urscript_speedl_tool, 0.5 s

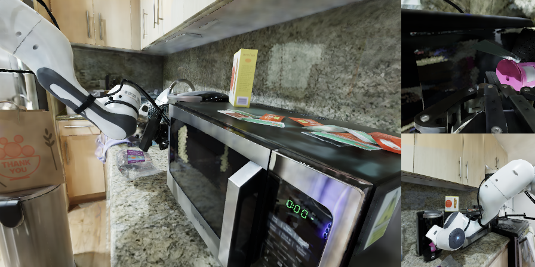R -56 255 761, 84 38 38, -35 92 -16, 1. Camera 366, 2 28 96, 100 -7 0

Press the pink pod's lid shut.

speedl(in_tool([0.000, 0.020, 0.011, 0.00, 0.00, 0.00]), a=5)
rq_move(255)
